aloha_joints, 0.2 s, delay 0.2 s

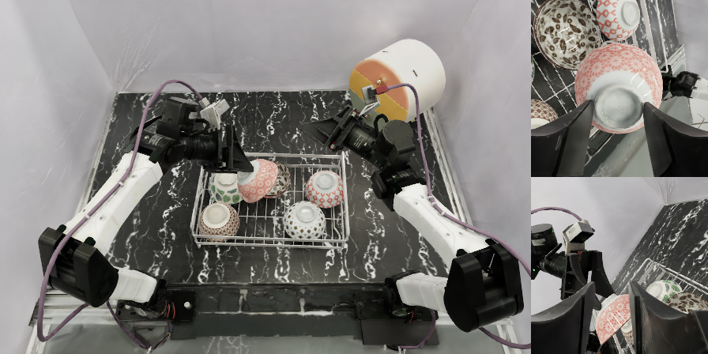R joints 17 70 46 31 -33 54, 326 -78 332, 62 77 11, 56 -35 -75, 36. L joints -22 78 74 -41 36 -25, 269 77 253, 31 -76 -57, -34 -65 68, 50. Camera -194 8 960, 52 2 -85, 0 -100 -2
[-0.389, 1.368, 1.285, -0.721, 0.632, -0.435, 0.58, 0.303, 1.218, 0.803, 0.547, -0.579, 0.946, 0.41]

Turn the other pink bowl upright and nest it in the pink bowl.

[-0.261, 1.305, 1.049, -0.172, 0.867, -0.919, 0.42, 0.323, 1.215, 0.801, 0.546, -0.569, 0.944, 0.42]
